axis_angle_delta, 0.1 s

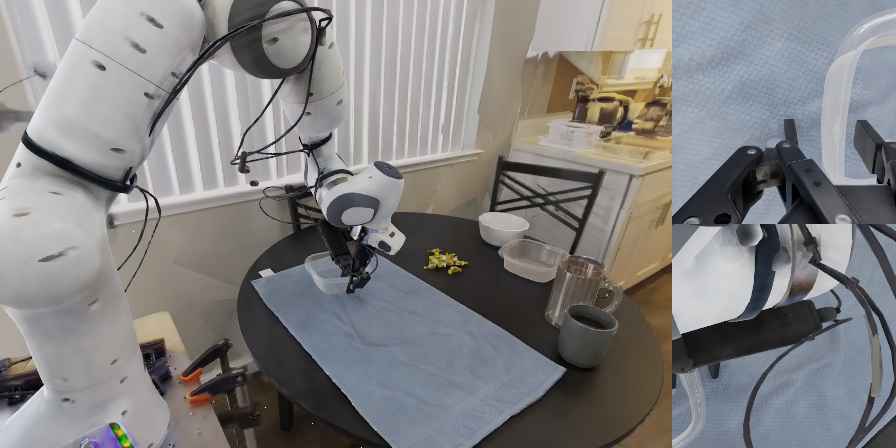R 547 174 51, -6 32 -94, 29 91 29, 46. Camera 51 -501 582, 51 76 -40, 83 -56 1

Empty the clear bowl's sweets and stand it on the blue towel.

position: 0.0 -0.1 0.3; rotation: -1.00 0.05 0.00 0.1; gripper: 4.6
